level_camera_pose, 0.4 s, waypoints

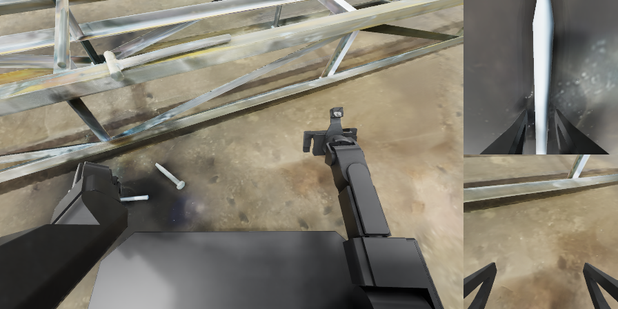R 303 532 384, 9 56 82, 99 -15 -1, 99. L -404 748 232, 2 100 -1, -9 1 100, 31. Base. Camera 764, 2 87 50, 100 -2 0
R576633346509556582599485499099 L399687308502600499491501600031 B500500500

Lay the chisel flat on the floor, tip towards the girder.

L400687308502600499490501600000
